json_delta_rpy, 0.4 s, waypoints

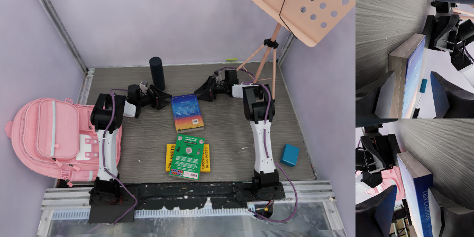R 505 -85 32, 26 91 -33, -10 -32 -94, 44. L 480 76 39, 52 -81 -28, 16 -24 96, 45. Camera -188 6 964, 51 2 -86, -2 -100 -4

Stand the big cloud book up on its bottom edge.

{"right": {"position": {"x": -19.7, "y": 17.1, "z": 10.1}, "rotation": {"roll": 2.2, "pitch": 0.4, "yaw": 3.4}}, "left": {"position": {"x": -9.6, "y": -18.6, "z": 11.3}, "rotation": {"roll": -1.5, "pitch": -1.5, "yaw": -4.6}, "grip": 0.51}}
